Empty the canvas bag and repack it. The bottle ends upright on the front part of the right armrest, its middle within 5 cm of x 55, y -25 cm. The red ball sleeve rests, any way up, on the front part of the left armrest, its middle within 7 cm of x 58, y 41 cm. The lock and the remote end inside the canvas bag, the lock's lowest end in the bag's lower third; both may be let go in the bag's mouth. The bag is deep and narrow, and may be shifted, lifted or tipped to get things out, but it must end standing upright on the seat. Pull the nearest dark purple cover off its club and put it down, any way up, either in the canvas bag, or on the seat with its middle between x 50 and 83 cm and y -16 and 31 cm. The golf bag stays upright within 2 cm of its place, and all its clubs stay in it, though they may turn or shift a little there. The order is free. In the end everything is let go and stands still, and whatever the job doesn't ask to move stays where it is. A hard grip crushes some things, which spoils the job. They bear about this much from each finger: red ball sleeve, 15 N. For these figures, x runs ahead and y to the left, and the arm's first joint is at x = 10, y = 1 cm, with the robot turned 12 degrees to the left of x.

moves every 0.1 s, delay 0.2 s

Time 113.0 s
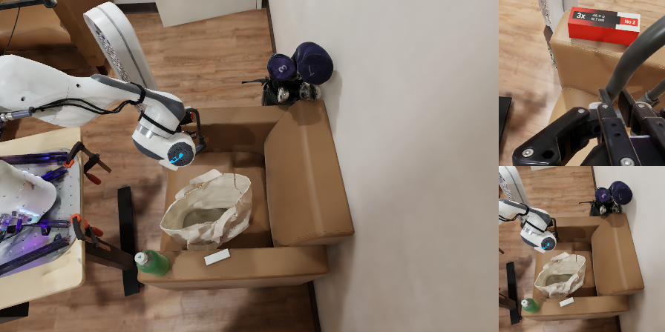C563 R431728401474572564593502536015e363599343

R509415487
R508429489
R511423486
R516422480
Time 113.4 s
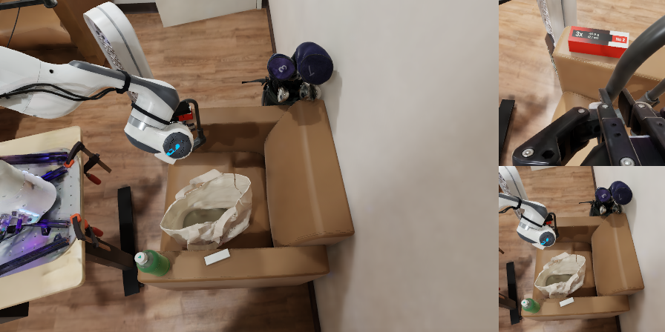C563 R433713399474572565594501535015e356593342

R520419474501500498490
R520432478
R524436470
R526440464
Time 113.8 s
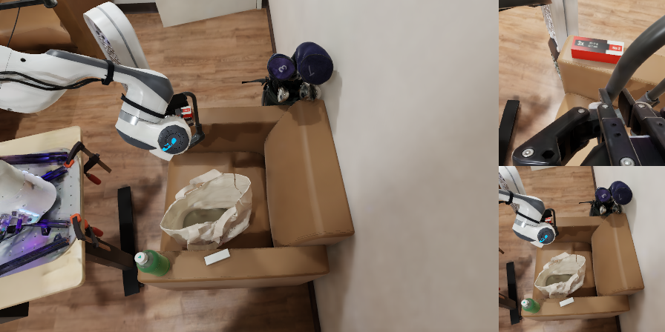C563 R434699394474572565594502535015e351589340

R528445458
R530449455
R531454455
R531459456501500498490
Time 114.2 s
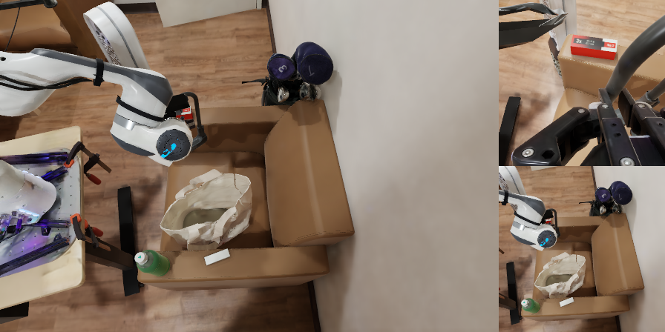C563 R439690384475571565594501535015e349588338

R532464456
R533467456
R529471466501499498490
R529471465501498497490
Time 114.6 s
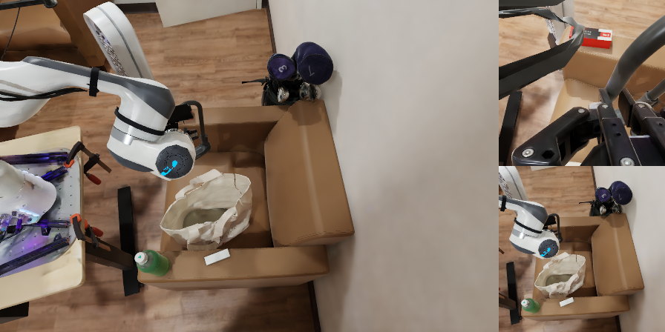C563 R444684371476572566594501533015e350589334

R530470463502498497490
R531468458502497497490
R527469465501498497490
R528471462501498497490
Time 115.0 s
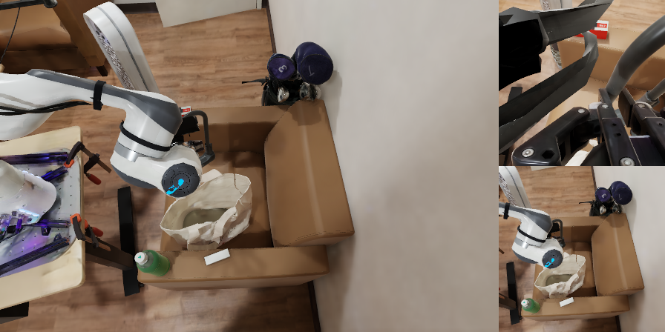C563 R449682361476571566595502532015e354592331

R528472461501498497490
R526473464501497497490
R526475464501497497490
R524477466501497497490
